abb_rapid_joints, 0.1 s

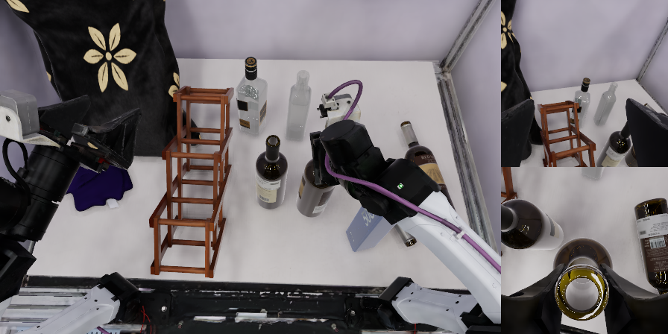R joints 42 69 77 -52 21 21, 258 -133 270, 74 19 -65, 24 -97 -2, 33. L joints -34 46 88 -32 -14 -8, 202 212 527, 92 -34 17, -37 -91 18, 84. Camera -120 -7 981, 45 3 -89, 2 -100 -2
T_ROB_R: MoveAbsJ [42.1,68.8,76.7,-51.9,21.4,20.6], vmax, fine, tool0;
T_ROB_R: g_MoveTo 33.4;
T_ROB_L: MoveAbsJ [-34.2,46.1,88.2,-31.7,-14.0,-8.1], vmax, fine, tool0;
T_ROB_L: g_MoveTo 84.4;

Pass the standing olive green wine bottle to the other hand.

T_ROB_R: MoveAbsJ [38.6,68.0,87.4,-56.7,13.3,21.5], vmax, fine, tool0;
T_ROB_R: g_MoveTo 0.0;
T_ROB_L: MoveAbsJ [-33.6,41.1,78.4,-20.8,-8.6,2.3], vmax, fine, tool0;
